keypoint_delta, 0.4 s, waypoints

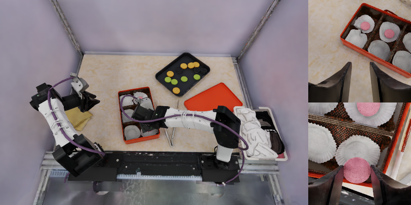R -17 841 317, -21 88 42, 92 3 40, 43. L -264 680 390, 70 39 60, 65 1 -76, 29. Camera 932, 1 88 48, 100 -1 0

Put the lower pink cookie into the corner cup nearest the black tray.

R500495496513499511496496501 L500500500503500497497500503
